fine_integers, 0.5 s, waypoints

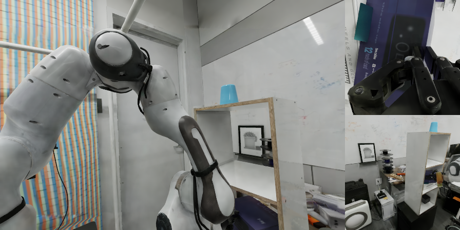R 623 -124 -122, 94 6 -33, 33 4 94, 14. Camera 139 -447 254, 57 82 4, 82 -57 -6
62348,-12439,-12232,13939,15241,10563,1411

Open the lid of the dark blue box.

63044,-12550,-11452,14116,15170,10741,1510
